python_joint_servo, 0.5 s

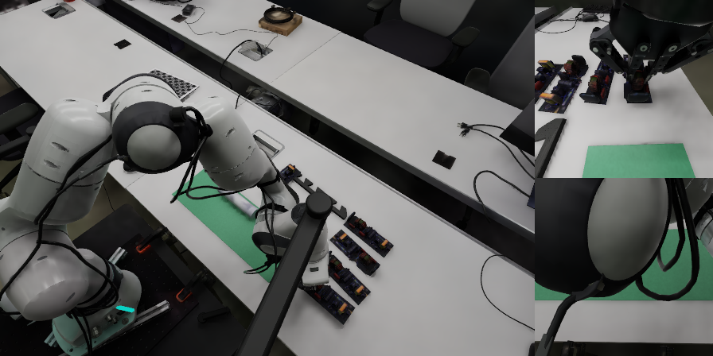R joints -4 45 -28 -125 35 170 32, 426 -371 63, 0 -24 -97, -100 -1 0, 23. Camera 145 -435 977, 41 39 -82, 69 -73 0
arm.servo_j([-0.068, 0.782, -0.486, -2.181, 0.614, 2.960, 0.557])
arm.gripper.move(0.023)

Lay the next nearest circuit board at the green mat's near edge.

arm.servo_j([0.187, 0.572, -0.626, -2.420, 0.571, 2.925, 0.667])
arm.gripper.move(0.000)
